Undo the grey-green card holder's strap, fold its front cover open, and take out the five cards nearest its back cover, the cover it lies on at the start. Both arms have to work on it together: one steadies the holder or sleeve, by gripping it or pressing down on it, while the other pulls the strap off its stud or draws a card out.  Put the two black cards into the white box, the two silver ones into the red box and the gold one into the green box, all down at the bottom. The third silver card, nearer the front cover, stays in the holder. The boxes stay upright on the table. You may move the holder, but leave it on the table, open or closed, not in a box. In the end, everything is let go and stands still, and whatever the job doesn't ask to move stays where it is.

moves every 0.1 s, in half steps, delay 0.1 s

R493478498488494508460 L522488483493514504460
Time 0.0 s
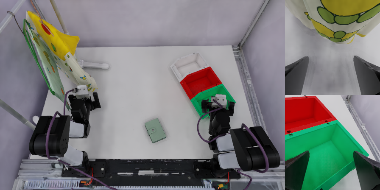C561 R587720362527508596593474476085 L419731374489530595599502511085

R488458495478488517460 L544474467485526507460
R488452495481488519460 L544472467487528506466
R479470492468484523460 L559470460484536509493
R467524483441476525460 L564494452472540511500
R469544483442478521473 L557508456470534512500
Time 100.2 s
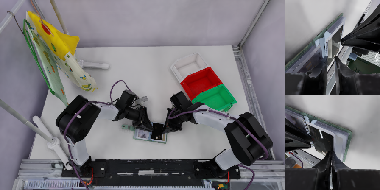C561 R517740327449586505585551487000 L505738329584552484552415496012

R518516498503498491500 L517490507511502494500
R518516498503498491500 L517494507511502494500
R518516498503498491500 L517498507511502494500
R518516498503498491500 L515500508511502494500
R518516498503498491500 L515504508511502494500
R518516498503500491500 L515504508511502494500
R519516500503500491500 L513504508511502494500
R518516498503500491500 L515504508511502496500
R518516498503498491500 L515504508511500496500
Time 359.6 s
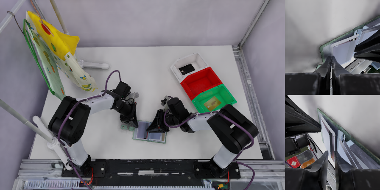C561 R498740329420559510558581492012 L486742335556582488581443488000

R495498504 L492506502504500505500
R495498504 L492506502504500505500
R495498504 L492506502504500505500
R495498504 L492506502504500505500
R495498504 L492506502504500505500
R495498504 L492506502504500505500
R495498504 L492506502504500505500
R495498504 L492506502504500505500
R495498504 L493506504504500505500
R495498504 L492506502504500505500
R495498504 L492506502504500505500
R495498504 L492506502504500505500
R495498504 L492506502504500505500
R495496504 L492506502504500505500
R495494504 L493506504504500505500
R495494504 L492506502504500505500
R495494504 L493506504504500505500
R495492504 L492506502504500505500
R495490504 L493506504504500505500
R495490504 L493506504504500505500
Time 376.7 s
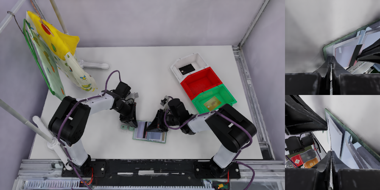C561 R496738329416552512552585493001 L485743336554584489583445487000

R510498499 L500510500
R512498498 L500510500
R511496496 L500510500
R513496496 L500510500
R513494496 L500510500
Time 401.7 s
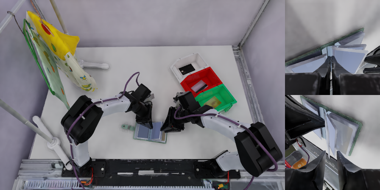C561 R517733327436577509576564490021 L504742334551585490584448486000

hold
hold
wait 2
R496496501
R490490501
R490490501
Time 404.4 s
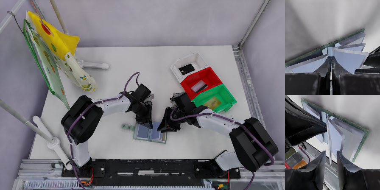C561 R513735327437577509576564489021 L504742334551586490585448486000

hold
L484476501
L463452503
L461446504
L444434510503500495500
L433434513502502493500
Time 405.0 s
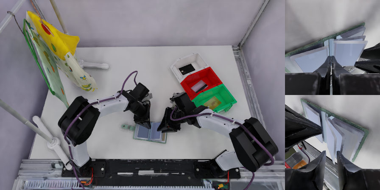C561 R513735327437577509576564489021 L501738333550586489585449488000

L421436511500502494500
R490494501501498504500 L408448507499504496500
R482490504500498506500 L403458500499506496500
R476488504501500508500 L408470496497508497500
R471482507501500508528 L405482493497508497500
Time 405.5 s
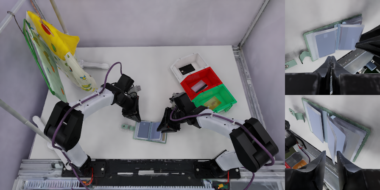C561 R512735327436577509576564490021 L488728338554584492583445489000

R465476509500500506528 L403490493497510497500
R466474511500500506521 L409494491499510496500
R456466519 L438494489499510498500
R450466520 L467494483499510498500
R442470521 L488492481499510498500
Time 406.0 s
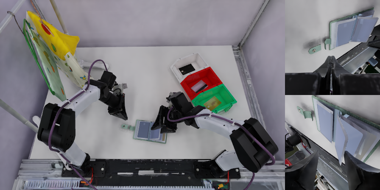C561 R507731327433574509574567491049 L473727340555583491582444490000

R441478519 L493492483501506497500
R443492518497504497500 L494492487
R443500518496504495500 L494492487
R459506517496504495500 L495494491
R460510519497504497500 L498498492
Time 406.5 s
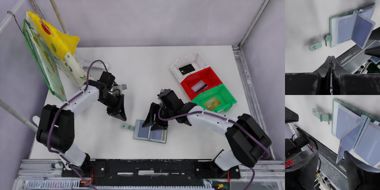C561 R496727328433574509573568493049 L472726339556583490582444487000

R464514520 L498502494
R460514519
R466508519
R469506521
R471506522
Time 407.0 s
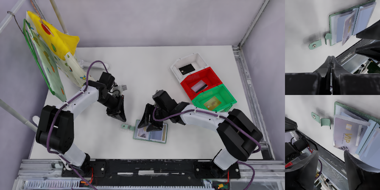C561 R492730328435575507575566491049 L472726338556582489581443487000

R471508522
R471512520
R471510520
R471510520
R475504521
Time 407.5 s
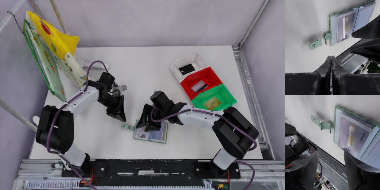C561 R490732329435576507575566490049 L472726338556582489581443487000

R479502519
R481498519
R483498518
R485498518
R484498516
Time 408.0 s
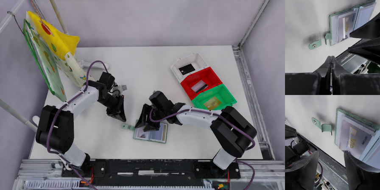C561 R488733329434575508575566490049 L472726338556582489581443487000

R488500514
R492500509
R497500503
hold
hold
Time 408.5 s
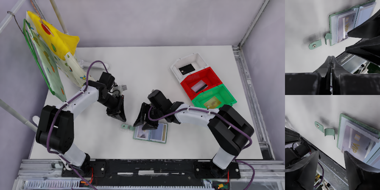C561 R487733331434575509574567491049 L472726338556582489581443487000

hold
R520500498500500500462 L518510498499500504500
R540500493500500500462 L537520497501500508500
R560504491501500502472 L543526497501500510500
R575508484 L541530497502500512500
R567504485502496506500 L530534503502498512500
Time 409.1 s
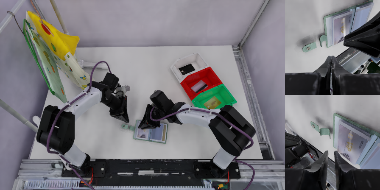C561 R491735331435576509575566488012 L477726336555583489581444485000

R549500484504494507500 L525538507500496515500
R537504484504492507500 L525542505500496515500
R534510483504492505500 L526542502500498515500
R527504485504492505500 L518536505502498512500
R521506487504492505500 L514534506502498512500
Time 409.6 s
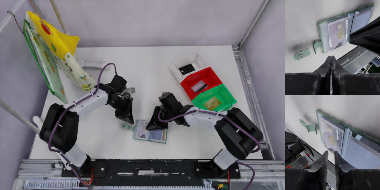C561 R499737330435575510574566487012 L482729335552585489584447486000

R517504488504492505500 L513534506502498512500
R517508488504494505500 L514536504500498513500
R515508487501494504500 L516538503500500515500
R515504487501494504500 L514538504500500515500
R511502488501494504500 L513536506502500514500
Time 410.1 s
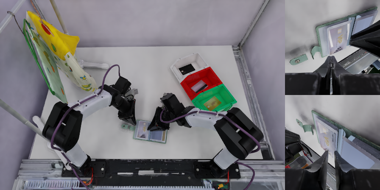C561 R500739330434574510573567489012 L484732335549587489586450486000

R513502487501494502500 L511530509504500511500
R512504486 L510524511505498509500
R514504485 L506520513504498507500
R512502486 L506518511504500507500
R508496491 L503518510502500508500
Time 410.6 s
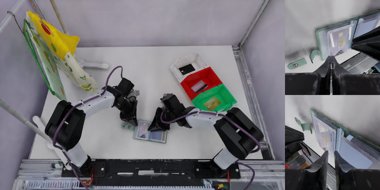C561 R501740329433574509573567490012 L485734335546588490587453486000

R501492497 L502518508502500506500
R500492500 L502514508
L505506509
L504500507
L504496505
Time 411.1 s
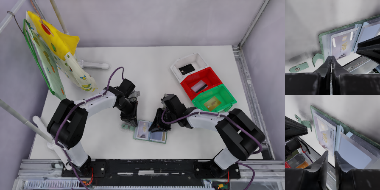C561 R501739329432573509573568491012 L485737335544589490588455486000

L504494505
L504494505
L503494503
L501496504
hold
hold
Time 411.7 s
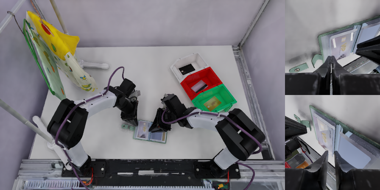C561 R502739328433573509573568491012 L485737336544589491588455486000

hold
L502502499
L502508499
L502512499
L502514499
L501516497
L501518496
L500516494
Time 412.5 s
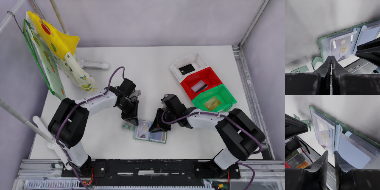C561 R502739328433574508573568491012 L486738337544589492588455486000

L498516492
R494504502 L496518489
R492508502 L496522489
R489510504 L494526487
R487514506 L493528485
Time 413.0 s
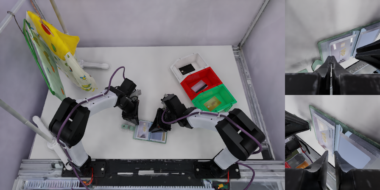C561 R502739328433574508573568491012 L487738338545589493588454485000

R483518507 L493526483
R481522506 L491524480495500504500
R483522506 L489520480495500504500
R485516505 L489520478493500504500
R487510506 L489520478493500504500
